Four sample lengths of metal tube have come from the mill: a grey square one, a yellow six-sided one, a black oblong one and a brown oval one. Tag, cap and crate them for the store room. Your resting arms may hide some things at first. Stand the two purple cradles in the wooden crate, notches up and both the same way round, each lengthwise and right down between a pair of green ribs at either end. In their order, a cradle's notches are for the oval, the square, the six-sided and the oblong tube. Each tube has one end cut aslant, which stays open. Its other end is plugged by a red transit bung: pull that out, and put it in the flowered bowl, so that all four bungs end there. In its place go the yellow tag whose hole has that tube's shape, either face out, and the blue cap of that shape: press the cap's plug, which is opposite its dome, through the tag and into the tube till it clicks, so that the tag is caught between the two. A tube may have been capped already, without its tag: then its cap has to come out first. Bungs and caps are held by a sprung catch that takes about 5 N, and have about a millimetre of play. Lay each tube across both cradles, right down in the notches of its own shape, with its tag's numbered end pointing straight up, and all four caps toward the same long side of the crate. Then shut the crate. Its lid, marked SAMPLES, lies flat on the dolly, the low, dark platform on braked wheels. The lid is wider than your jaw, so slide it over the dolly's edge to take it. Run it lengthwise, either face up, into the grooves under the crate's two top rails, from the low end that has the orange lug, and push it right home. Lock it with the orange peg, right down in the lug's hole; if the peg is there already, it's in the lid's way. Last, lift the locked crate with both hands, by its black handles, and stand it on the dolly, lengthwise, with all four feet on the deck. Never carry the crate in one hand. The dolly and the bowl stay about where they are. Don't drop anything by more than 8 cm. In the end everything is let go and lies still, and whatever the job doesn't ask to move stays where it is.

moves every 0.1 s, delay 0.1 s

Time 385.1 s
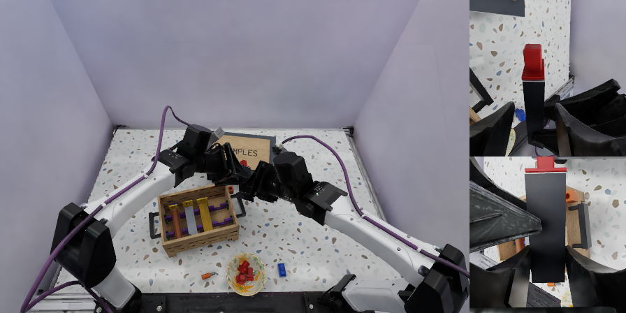C552 R511667349446557562578561511038 L511665357576557532562422492044

L507503503
L505503500
L503501500
L502500500
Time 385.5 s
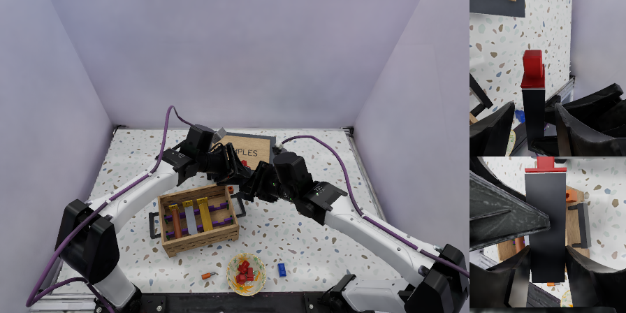C552 R511667349446558561578561511038 L513666357576557531562422492044

hold
hold
hold
hold
hold
